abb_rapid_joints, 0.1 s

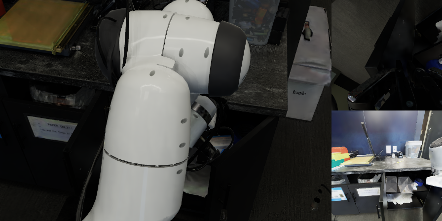R joints 2 32 -2 -126 -68 149 105, 537 -57 305, 14 -48 -87, 68 68 -27, 16. Camera -192 -103 1228, 68 18 -71, 26 -97 0
MoveAbsJ [2.3,31.6,-2.1,-125.9,-68.4,149.1,105.1], vmax, fine, tool0;
g_MoveTo 15.5;

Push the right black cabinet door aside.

MoveAbsJ [3.2,28.6,-4.6,-130.5,-73.8,150.2,111.5], vmax, fine, tool0;
g_MoveTo 16.2;
